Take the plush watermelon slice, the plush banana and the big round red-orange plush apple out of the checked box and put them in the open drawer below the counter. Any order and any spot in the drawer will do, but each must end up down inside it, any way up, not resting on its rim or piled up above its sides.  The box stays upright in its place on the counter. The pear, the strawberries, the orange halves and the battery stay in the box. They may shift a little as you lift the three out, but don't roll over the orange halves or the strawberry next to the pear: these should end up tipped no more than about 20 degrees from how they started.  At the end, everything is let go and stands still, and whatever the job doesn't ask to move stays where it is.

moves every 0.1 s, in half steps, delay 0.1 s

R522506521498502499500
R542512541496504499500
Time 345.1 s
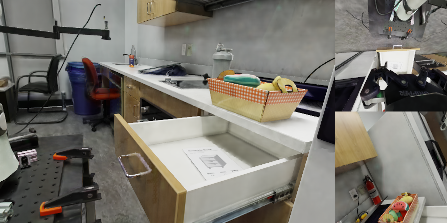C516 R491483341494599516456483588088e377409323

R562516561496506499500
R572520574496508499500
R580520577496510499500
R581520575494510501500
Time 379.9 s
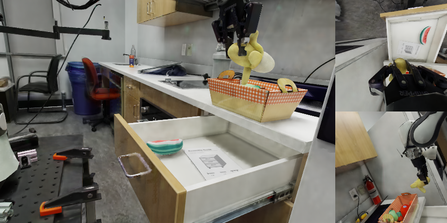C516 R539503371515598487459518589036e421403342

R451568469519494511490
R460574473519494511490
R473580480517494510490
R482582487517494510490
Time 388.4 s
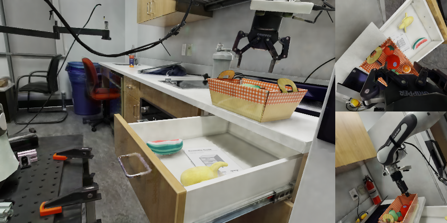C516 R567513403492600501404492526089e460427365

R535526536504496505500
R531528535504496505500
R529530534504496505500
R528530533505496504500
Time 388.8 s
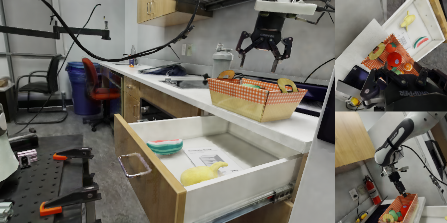C516 R570513406492600501403492525089e463432366

R526530532505496504500
R521530528505496504500
R516528522504498505500
R511528518504498505500
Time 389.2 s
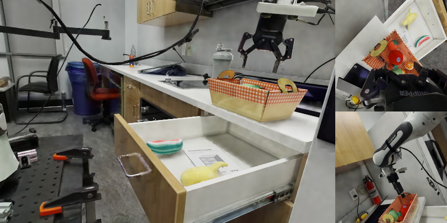C516 R572513407492600501403492524089e465435367

R510528517504498505500
R507528518504498505500
R507528518504498505500
R508526516
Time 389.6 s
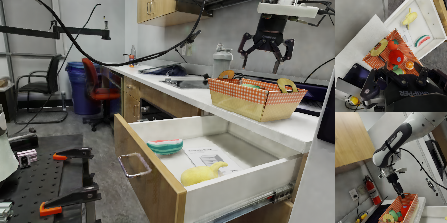C516 R573514408491600501403491524089e467437367

R508518509
R506508505
R503498502
R499492502
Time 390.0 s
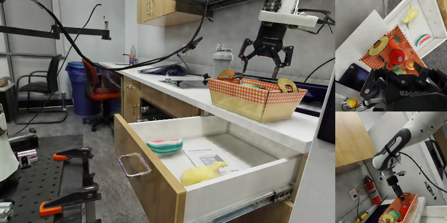C516 R574518409490599502403489523089e469440368

R497492500
R496494499
R494498498
R494500498
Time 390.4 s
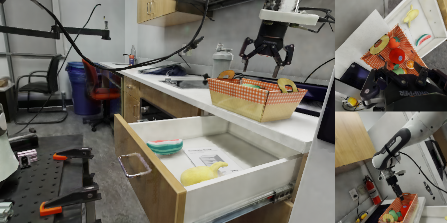C516 R574517410490599502403489523089e469440368

R494500498
R494500498
R494500498
R494500498
R494500498
R494500498
R494500498
R497498498
R498496499
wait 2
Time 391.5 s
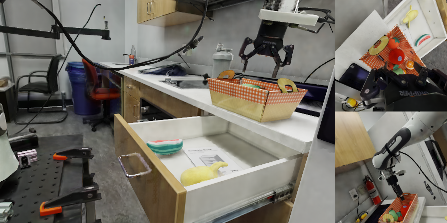C516 R574517409489599502403489523089e469440368

hold
hold
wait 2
R499532502501504498500
R495562504501506498500
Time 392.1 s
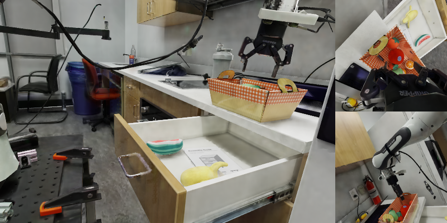C516 R573517409489599502403489523089e468439368

R492584504500508500500
R489586504500508500500
R491570506500506500500
R497558508501506498500
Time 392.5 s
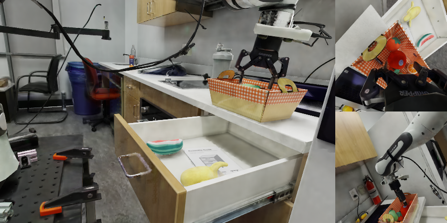C516 R571529409489599502404489524089e468439368

R500546507501506498500
R502540507501506498500
R505536506501506498500
R508526506501506498500
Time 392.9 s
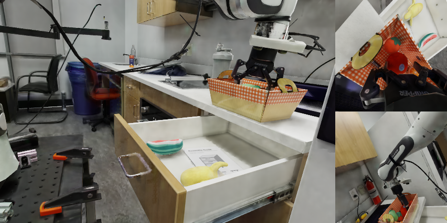C516 R570534409489599502404489524089e468439369

R510524507
R510524507
R510526510
R510530510
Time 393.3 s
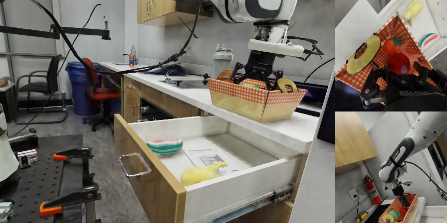C516 R570536409489599502404489525089e468439369

R510530510
R511524508
R514518508
R514514508
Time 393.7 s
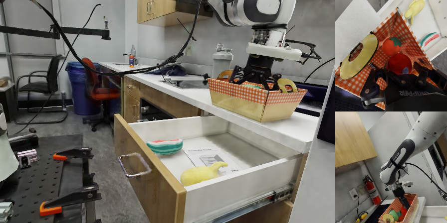C516 R569538409489599502404489525089e468439369

R514514508
R514514508
R514514508
R512514507
R512514504
R512512504
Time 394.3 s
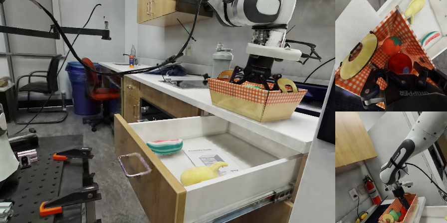C516 R570539410490599503404489526089e468440369

R509508502
R508502503
R506494502
R506490502
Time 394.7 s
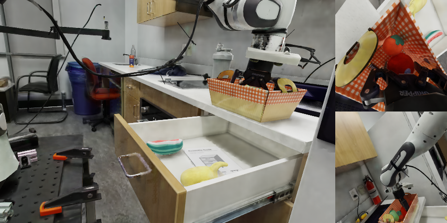C516 R570541410490599503404489527089e469441370

R503490500
R500492497
R497496498
R494498495
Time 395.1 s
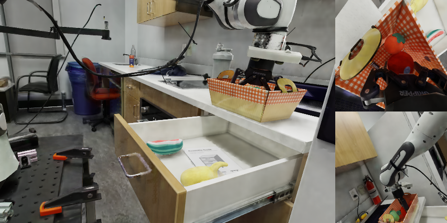C516 R571540411491600503404490527089e469441370

R495500496
R496500495
R498500496
hold
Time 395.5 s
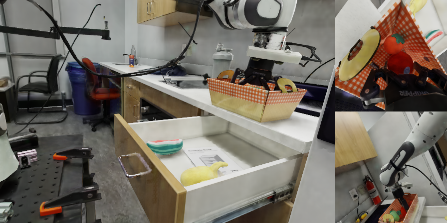C516 R571540411490599503404489527089e469441370

hold
hold
hold
R500498500500500500460
R500498500500500500460
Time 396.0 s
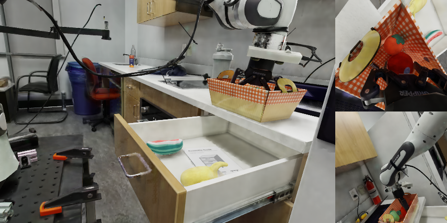C516 R571540410490599503404489527088e469441370

R500498500500500500460
R498500499500500500460
R498500499500500500460
R498500499500500500460
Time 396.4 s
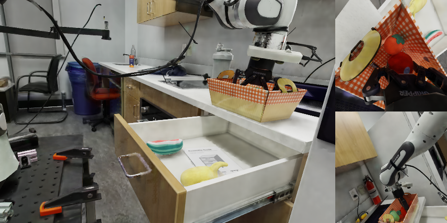C516 R571540410490599503404489527077e469441370

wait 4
R500482500
R501464498
R504432498
R507402498
R498366493
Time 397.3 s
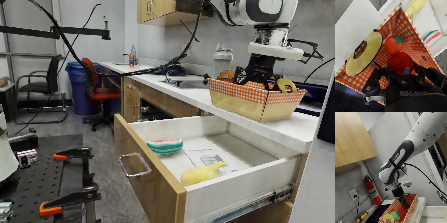C516 R571535410489599503404489527077e468440369

R486344489
R469358485
R459382482
R465430484
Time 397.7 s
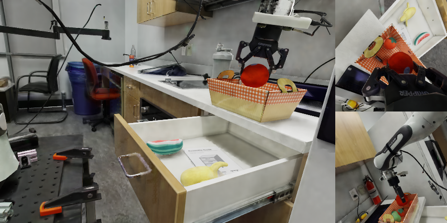C516 R569513410489599505404489527077e465434367

R471470486
R478496489
R484508491
R488506493
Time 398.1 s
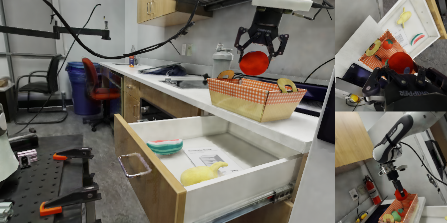C516 R567509408489599505404488527077e462430366

R491502496
R494498498
R497494500
R500494500
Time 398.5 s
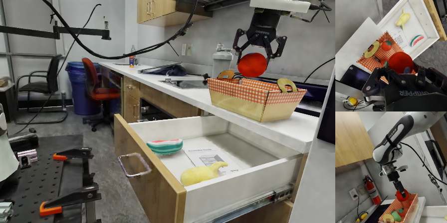C516 R566510408489599502404489527077e462430366

hold
hold
R503504500
R503504500
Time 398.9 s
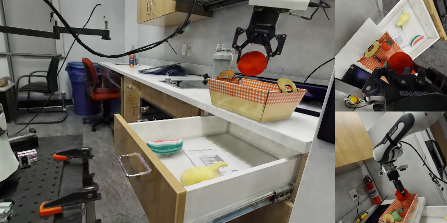C516 R566509408490599503404489527077e461429365

hold
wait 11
R476500489
R448500476
R422500465498502499490
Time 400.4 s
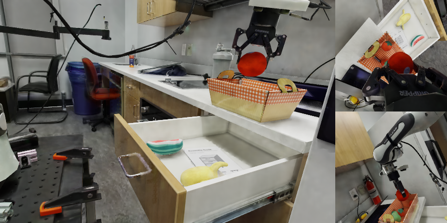C516 R565510407490599503404490527077e460428365

R397496454
R382492450498504499490
R376492448500506500490
R373494446500508500490
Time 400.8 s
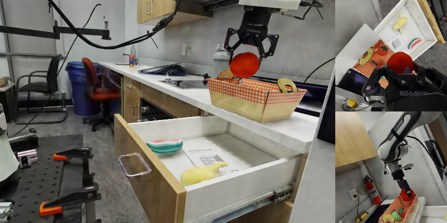C516 R555510402490600502405490528077e451419361

R374496444498508499490
R377498444498510499490
R379504445498510499490
R383510446498510499490
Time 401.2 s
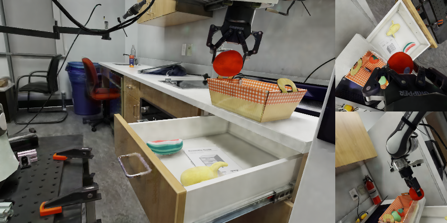C516 R540510395490599501406490532077e439411354

R386514446500508497490
R394526449500508497490
R397536451500510497490
R403544453500510497490
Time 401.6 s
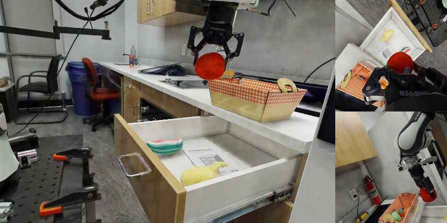C516 R526514389490599500407490535077e429406349

R415556460501510498490
R427566464501510498490
R437574468500510497490
R450580473500510497490
